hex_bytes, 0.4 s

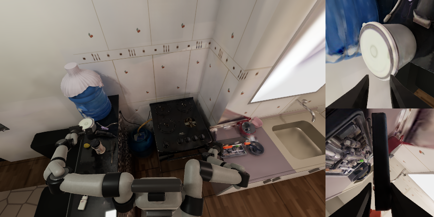R 462 1093 494, 74 42 53, -12 -69 72, 23. L -625 887 539, -14 63 76, 12 77 -62, 26. Camera 1159, -2 77 63, 100 3 0

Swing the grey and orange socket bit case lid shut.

8098168007F480E803998800800800800800800B17
